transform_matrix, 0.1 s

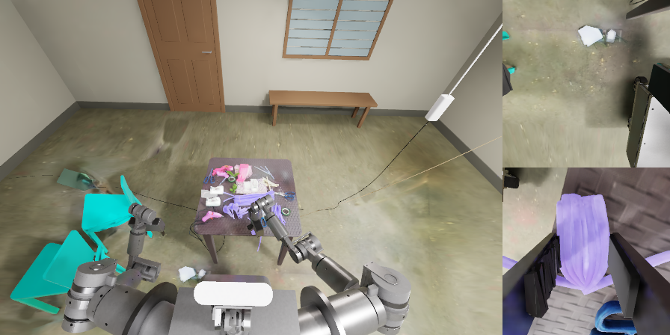R 508 -78 13, 2 -6 -100, 94 35 0, 31. L 426 533 120, 5 1 -100, -1 -100 -1, 96. Camera -127 -32 1306, 68 0 -73, 1 -100 2
right matrix: -0.346 0.938 0.019 0.508 0.936 0.346 -0.063 -0.078 -0.066 -0.004 -0.998 0.013; gripper: 0.031
left matrix: 0.999 -0.008 0.050 0.426 -0.008 -1.000 0.006 0.533 0.050 -0.007 -0.999 0.120; gripper: 0.096

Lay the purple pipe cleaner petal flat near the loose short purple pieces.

right matrix: -0.346 0.938 0.018 0.508 0.936 0.346 -0.064 -0.078 -0.066 -0.005 -0.998 0.014; gripper: 0.025
